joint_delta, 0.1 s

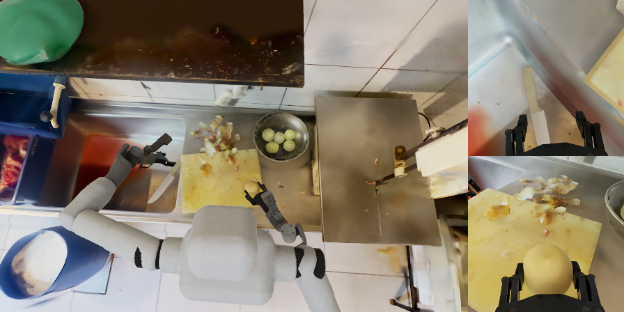R joints -49 26 -9 -127 4 4 13, 280 -88 349, 75 56 -35, 60 -80 2, 61. L joints -59 70 91 -85 -63 33 -26, 424 333 250, 26 -35 -90, -62 -78 12, 68. Camera 44 -17 1550, 30 2 -95, 6 -100 0

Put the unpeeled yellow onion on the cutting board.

R504494457496482509503460 L462536466410464545521504
